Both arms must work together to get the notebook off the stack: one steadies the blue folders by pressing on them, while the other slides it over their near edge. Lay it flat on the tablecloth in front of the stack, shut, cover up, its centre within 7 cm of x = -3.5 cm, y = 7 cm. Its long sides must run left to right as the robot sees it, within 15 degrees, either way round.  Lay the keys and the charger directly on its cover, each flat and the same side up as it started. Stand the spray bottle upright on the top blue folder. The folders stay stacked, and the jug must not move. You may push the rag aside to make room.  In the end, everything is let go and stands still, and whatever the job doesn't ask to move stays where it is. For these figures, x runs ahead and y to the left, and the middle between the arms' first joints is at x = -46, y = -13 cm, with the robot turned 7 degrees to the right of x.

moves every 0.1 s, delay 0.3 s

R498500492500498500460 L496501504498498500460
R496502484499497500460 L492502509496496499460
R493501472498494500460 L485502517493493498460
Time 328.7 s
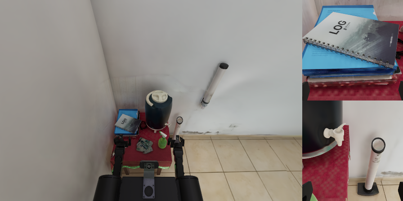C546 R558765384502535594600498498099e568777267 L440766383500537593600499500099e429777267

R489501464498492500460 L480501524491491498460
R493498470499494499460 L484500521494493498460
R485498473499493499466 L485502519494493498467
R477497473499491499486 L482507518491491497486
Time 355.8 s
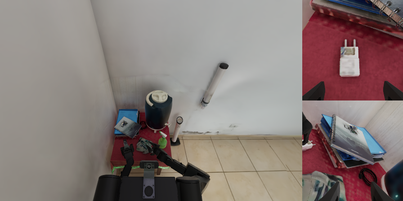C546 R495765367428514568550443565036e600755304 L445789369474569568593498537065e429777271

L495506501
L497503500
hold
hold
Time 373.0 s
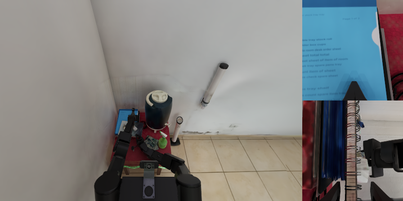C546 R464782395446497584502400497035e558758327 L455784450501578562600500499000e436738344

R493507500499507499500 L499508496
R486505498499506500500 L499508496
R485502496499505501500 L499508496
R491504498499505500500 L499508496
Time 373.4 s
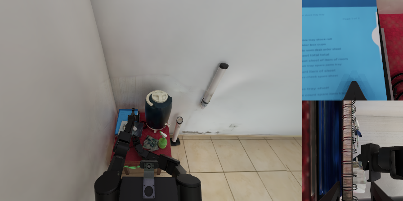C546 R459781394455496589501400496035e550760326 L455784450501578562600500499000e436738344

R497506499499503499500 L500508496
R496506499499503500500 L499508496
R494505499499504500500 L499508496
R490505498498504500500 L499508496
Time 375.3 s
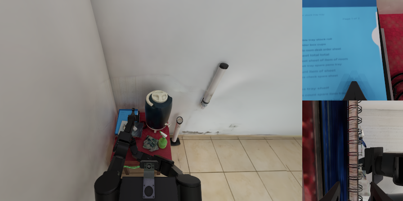C546 R452783393465498594501400498035e539760325 L455784450501578562600500499000e436738344

R503499508 L499508496
R500497504 L499508496
R498497501500501501466 L499508496
R498497501500500501466 L499508496
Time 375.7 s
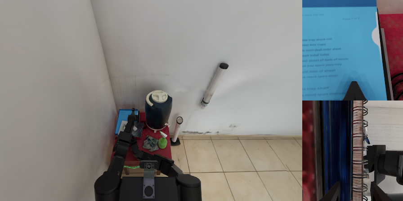C546 R453784396466498594500400498035e539759326 L455784450501578562600500499000e436738344

R498497501500500501479 L499508496
R499497501500500501489 L499508496
R499497501500500501489 L499508496
R499497501500500501489 L499508496
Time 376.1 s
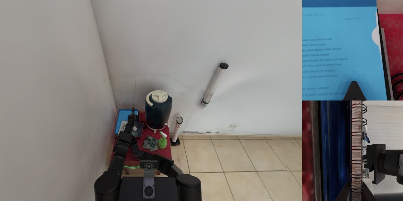C546 R453783397466498594500400498012e538759327 L455784450501578562600500499000e436738344

R498498492 L499508496
R497498483500498501490 L499508496
R495500470500496501490 L499508496
R493500458501494501490 L499508496
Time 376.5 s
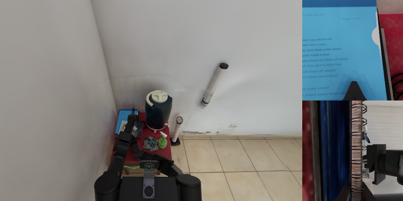C546 R453783397467498594500400498012e538759326 L455784450501578562600500499000e436738344

R489499452501492501490 L499508496
R487498452500492501490e512508490 L499508496
R487497453500492501490e510507491 L499508496
R487497453501492501490 L499508496
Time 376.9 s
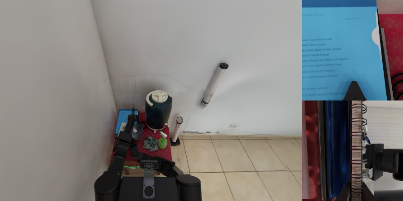C546 R453784389465498594500400498012e541761324 L455784450501578562600499499000e436738345

R489498452500492502490 L499508496
R488498452500492502490 L499508496
R489497453500492501490 L499508496
R489497453500493501490 L499508496
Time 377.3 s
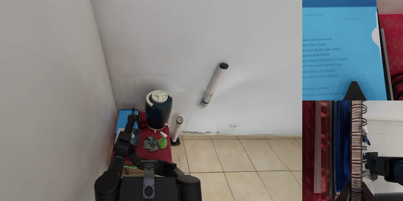C546 R450784374459498591500400498012e544764320 L455784450501578562600499499000e436738345

R490501455499493502490 L499508496
R490507458497493502490 L499508496
R493512473495495502490 L499508496
R496512486495497502490 L499508496
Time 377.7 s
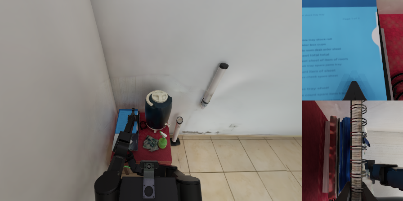C546 R447785359452499588499400499012e546767316 L455784450501578562600499499000e436738345

R498511494496499501490 L499508496
R498513496497499500490 L499508496
R497510495497499501490 L499508496
R496507496497500502490 L499508496
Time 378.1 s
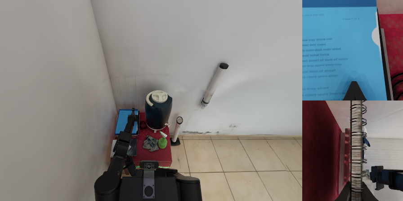C546 R446793351449506586498400505012e546769311 L455784450501578562600499499000e436738345

R495504496498499502490 L499508496
R494501496 L499508496
R495500497 L499508496
R495501496 L499508496
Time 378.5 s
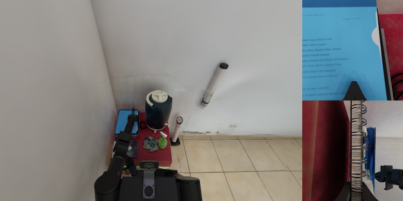C546 R446798351448509585496400509012e545770310 L455784450501578562600499499000e436738345

R495502496 L499508496
R495502496 L499508496
R496501496 L499508496
R496499495 L499508496
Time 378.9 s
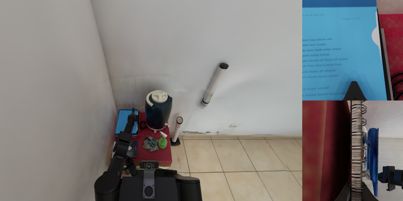C546 R446799351448509585497400509012e545770310 L455784450501578562600499499000e436738345

R497498495 L499508496
R497498495 L499508496
R497499495 L499508496
R497500496 L499508496
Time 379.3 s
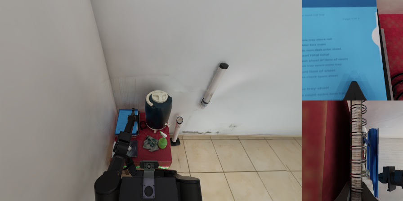C546 R445800351448508585498400508012e544770310 L455784450501578562600499499000e436738345

R498499497 L499508496
R499499499 L499508496
L499508496
L499508496
R500498500496500500514 L499508496
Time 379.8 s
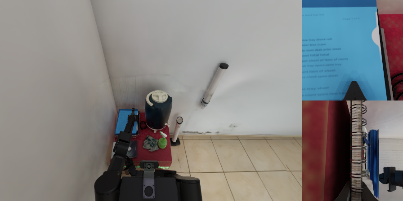C546 R445800350448509585498400509012e544770309 L455784450501578562600499499000e436738345

R500496501493500500511 L499508496
R500495502488500500518 L499508496
R502498504484500499509 L499509496
R502495504483500499512 L499508496
R504493505483500499508 L499508496
R505493502483500499509 L499508496
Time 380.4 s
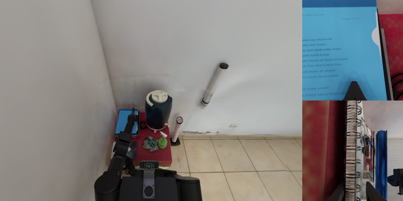C546 R443800350448522583497403524027e544770309 L455784450501578562600499499000e436738345

R506494498483501499505 L499508496
R506495492486501499500 L499508496
R506496488489500499500 L499508496
R506497481492500500500 L499508496
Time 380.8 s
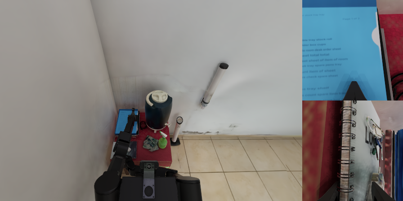C546 R443800349449548572494415552039e546769311 L455784450501578562600499499000e436738345

R507499476494500500500 L499508496
R512500479495501502536 L500503498
R516494490497502504536 L501497501
R525484498498505507524 L501487502
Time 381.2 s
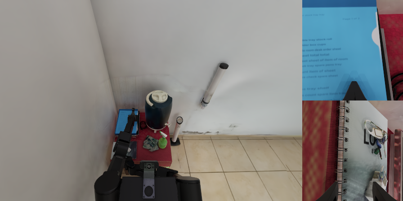C546 R444798345450555567494421561039e547770310 L455784450501578562600499499000e436737345

R532477500497507510505 L501477504
R537479498496507512500 L501468503503500500500
R538481500497506512500 L500461501505499501500
R534485501497505509500 L497460501507499501500
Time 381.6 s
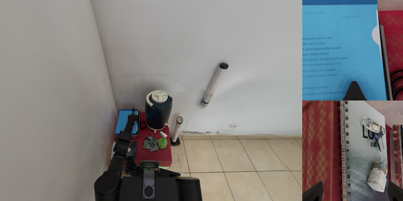C546 R449793341448554566503424564075e552772306 L456784448501581559600499498000e436737345

R535488504498506509500 L494469496508499502500
R537489505498506511500 L489476491508498502500
R539495504496506509500 L486482488507497502500
R541496506497506508500 L485481488507497503500
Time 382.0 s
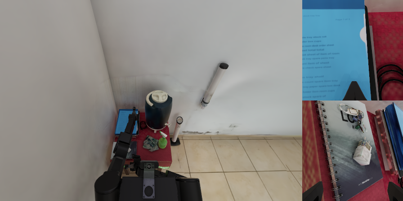C546 R461785342445548569521428566075e565772300 L459777446502581559600498499000e436741342

R539492507497506510500 L488477489508497503500
R539495506497506509500 L489476490508498503500
R539496506498506509500 L489478481509497504500
R537495505497506509500 L487477474511496504500
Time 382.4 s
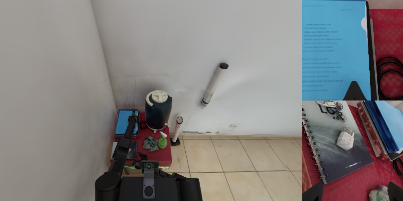C546 R476781345444541571539437567075e578771294 L458774438500578563600498503000e434750334

R539496506497506508500 L490477468511497503500
R525497503499504504500e518494485 L491479482508498503500
R526498503498504504500e517494484 L490476483510498503540
R529495504497505509500 L486475477511497504540
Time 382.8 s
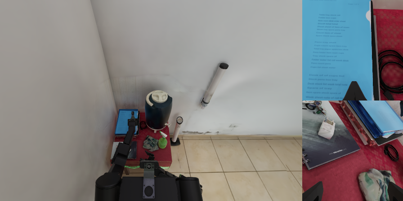C546 R489779348444535575553447566075e588768288 L457773427495573568600500508000e432757326

R538494506497506509500 L486477467511497503540
R541496507498506508500 L485483464510496504540
R538494506498506509500 L486479467511497504540
R537494506497506508500 L486476467511497503540
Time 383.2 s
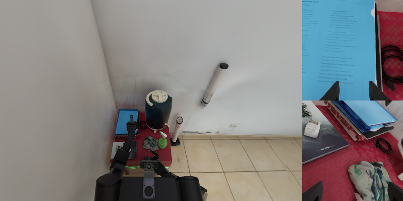C546 R497777350444532577562454564075e594766283 L455769419491567574599501511038e431763317

R524496502498503504500 L488480481508498503524
R525496503499503504500 L489481480509499503510
R529494504498504508500 L487480475510497503500
R540495506497506508500 L484480465511496503500
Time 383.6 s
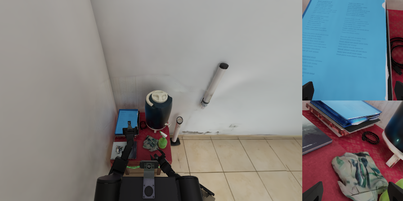C546 R510775354447527580572465560075e603761278 L451767405486561578599502517094e428770304

R527497503498504504500 L490486478507499503500
R524496503499503504500 L490483480507499503500
R528493504498504508500 L488480475510497504500
R539493507498506507500 L487481465512497503500
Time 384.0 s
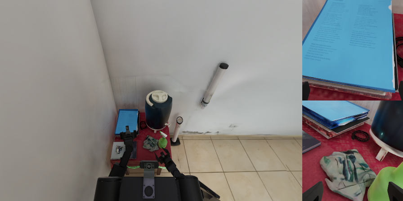C546 R522773356450524583580477555075e610755274 L448766393481554582598502521099e426773292

R534496509498505507500 L490492461509497503500
R525497512498504507500e507493493 L490490464510497504500
R523500515498504506500e503496495 L494489465510498503500
R519504514498505504500 L494494464509497503500
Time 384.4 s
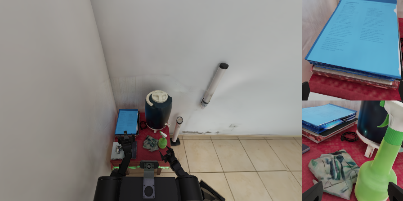C546 R531770359452519585585489551075e614752271 L444764383476546585596502526099e425775282

R513509512497504501500 L496496464510497503500
R508508510497502502500 L498498467509498503500
R506505508 L501497479506499501500
R506503507 L501495484505499501500
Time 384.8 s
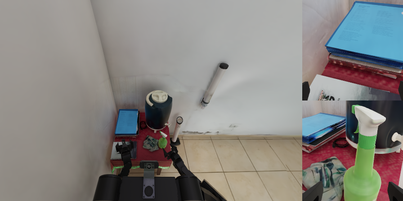C546 R537768363454516587588497547075e615750270 L441765369469536588595502532099e425776265

R504502505 L500493486507499501500
R504502504 L502494484507499501500
R504502503 L503499485504500500500
R503501502 L504496490504500500500
